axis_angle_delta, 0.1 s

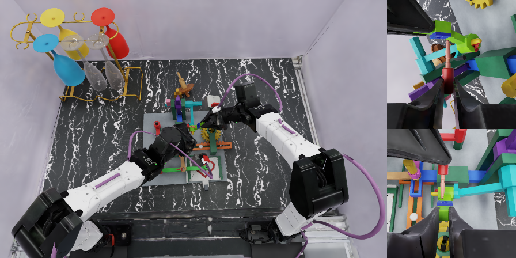R 372 -56 135, 1 92 -39, 100 1 5, 12. L 361 14 130, 61 -55 -57, -44 36 -82, 13. Camera 73 -3 839, 37 -2 -93, -2 -100 1

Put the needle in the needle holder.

right position: 0.0 0.0 0.0; rotation: 0.31 -0.95 0.07 0.1; gripper: 0.0
left position: 0.3 -0.3 0.6; rotation: -0.69 -0.37 0.62 1.5; gripper: 0.0
